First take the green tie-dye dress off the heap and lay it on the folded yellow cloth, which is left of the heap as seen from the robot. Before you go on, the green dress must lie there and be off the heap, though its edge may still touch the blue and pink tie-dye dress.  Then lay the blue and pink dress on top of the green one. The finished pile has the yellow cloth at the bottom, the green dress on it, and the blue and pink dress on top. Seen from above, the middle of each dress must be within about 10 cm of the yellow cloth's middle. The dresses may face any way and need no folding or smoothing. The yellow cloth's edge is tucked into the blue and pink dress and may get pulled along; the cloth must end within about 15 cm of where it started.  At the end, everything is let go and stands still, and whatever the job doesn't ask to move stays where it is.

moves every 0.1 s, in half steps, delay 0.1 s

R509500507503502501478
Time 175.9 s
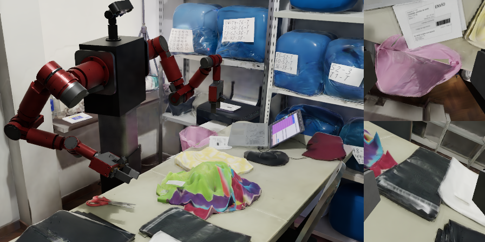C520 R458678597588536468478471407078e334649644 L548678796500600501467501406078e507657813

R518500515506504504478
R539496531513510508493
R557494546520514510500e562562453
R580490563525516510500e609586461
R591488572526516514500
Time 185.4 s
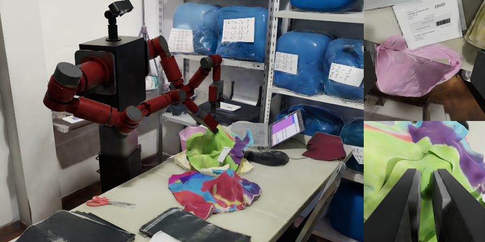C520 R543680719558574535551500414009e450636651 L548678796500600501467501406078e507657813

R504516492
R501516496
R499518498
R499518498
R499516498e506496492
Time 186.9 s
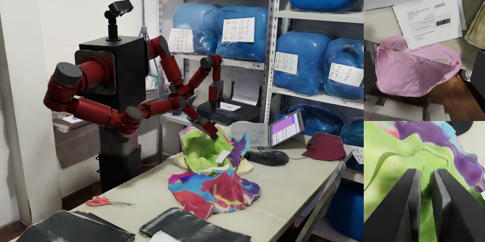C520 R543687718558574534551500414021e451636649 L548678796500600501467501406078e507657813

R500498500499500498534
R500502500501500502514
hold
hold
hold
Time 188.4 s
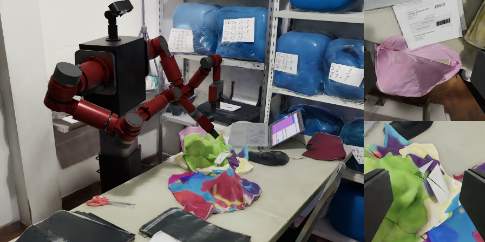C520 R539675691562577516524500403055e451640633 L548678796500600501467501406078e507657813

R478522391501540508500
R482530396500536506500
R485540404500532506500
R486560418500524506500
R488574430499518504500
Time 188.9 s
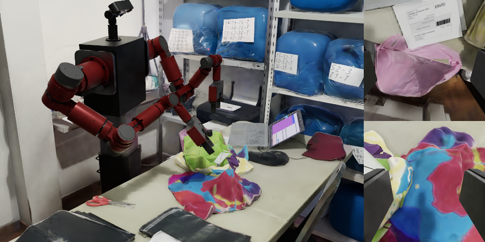C520 R535686662559580495491501400055e443650626 L548678796500600501467501406078e507657813

R490580448499512503500e461536493
R492582465e463534498
R491562480
R493538487
R498518494
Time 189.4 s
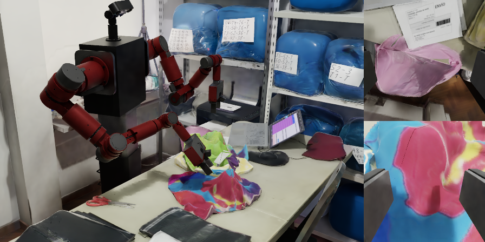C520 R533701655559581493487501401055e437655624 L548678796500600501467501406078e507657813

R499506498
hold
hold
hold
R500512500501500502484
R499524498501502502484
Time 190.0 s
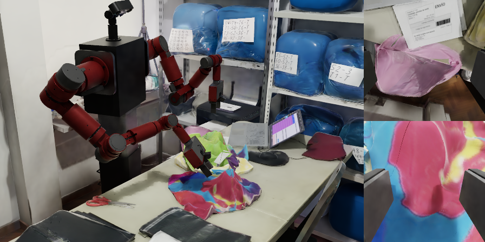C520 R533702655558581493487501401045e436656624 L548678796500600501467501406078e507657813

R501546496500502500495
R501566496
R498554494
R497534497
R498516501
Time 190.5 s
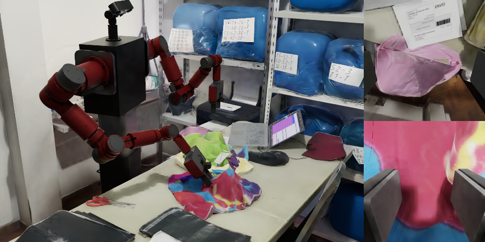C520 R534714654558581493486501401041e434657625 L548678796500600501467501406078e507657813

R498504501
hold
hold
R500504500
R500506500
R500504500
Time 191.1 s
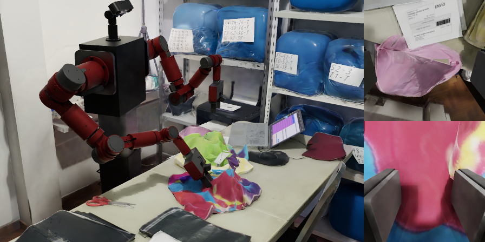C520 R533716654558581492486501401041e434658625 L548678796500600501467501406078e507657813

R500504500
R500504500
R500506500
R500506500
R500504500
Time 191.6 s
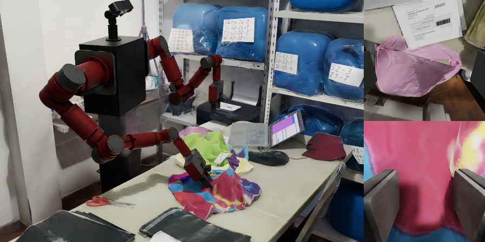C520 R534717654558581492486501401041e434658626 L548678796500600501467501406078e507657813

R500504500498498501500
R500504500
R500502500
R500502500
R500504500
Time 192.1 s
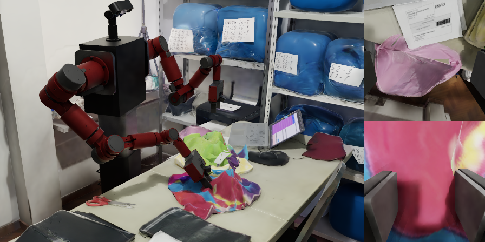C520 R534718654558581492487500401041e434658626 L548678796500600501467501406078e507657813

R500506500
R500500500
R500500500
hold
hold
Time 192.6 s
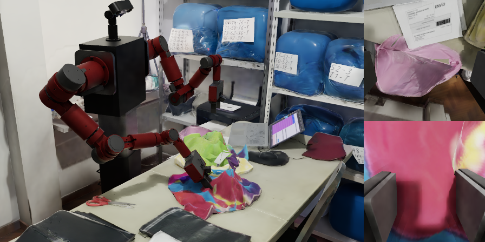C520 R534718654558581492487500401041e434658626 L548678796500600501467501406078e507657813

R500500500500500500460
R500500500500500500460
R500502500500500500476
R499502498500500500491
R499502498500500500491
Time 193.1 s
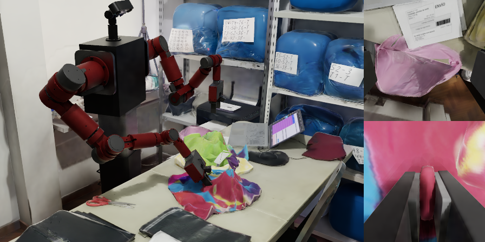C520 R534718654558581493487500401009e434658626 L548678796500600501467501406078e507657813

R499502498500500500491
hold
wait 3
R499488498
R499474496
R499446490
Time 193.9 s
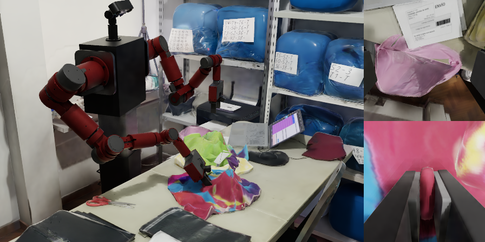C520 R533716654558581492487500401009e434657624 L548678796500600501467501406078e507657813

R497422484
R497400486
R499386490499496498491
R502380499501492497491
R503380508501490496491e528478501
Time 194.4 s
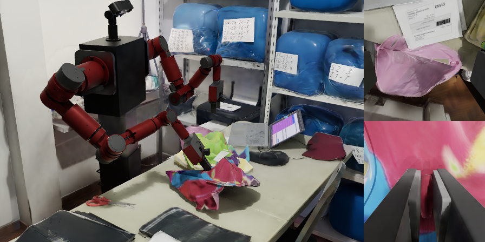C520 R531686651558581494491499400009e439653620 L548678796500600501467501406078e507657813

R505384520501486496491e529476511
R504390535502484495491
R508408552502478493491
R514428569504470492491
R518452587504464492491
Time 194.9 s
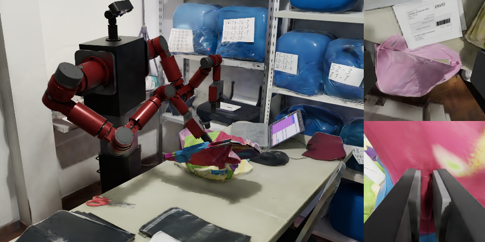C520 R533663664561579509513501401009e446646623 L548678796500600501467501406078e507657813

R520472603501460491491
R520488610501458491491e512488540
R520498612501458491491e511486538
R517520607502466495491
R516536592501476496491
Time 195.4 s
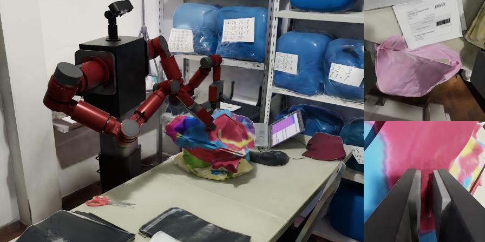C520 R538663691560574531545501411009e450642630 L548678796500600501467501406078e507657813

R510548577499486498491
R505556562500492500491
R504544541e503494509
R500530523e507488495
R504512505
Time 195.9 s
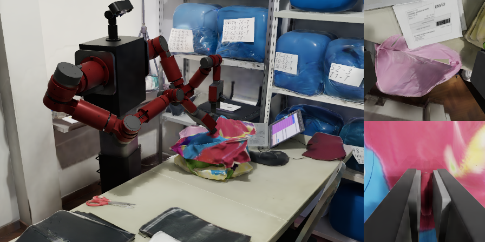C520 R540674705558573536552501415009e450641637 L548678796500600501467501406078e507657813

R501502502
hold
hold
hold
R502502506
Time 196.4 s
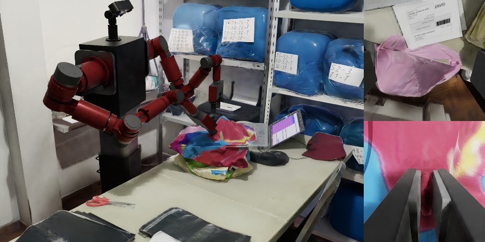C520 R540675705558573535552500415009e451640637 L548678796500600501467501406078e507657813

R502508512
R501510515
R501510515
R501510515e507488502
R501510515e508488499
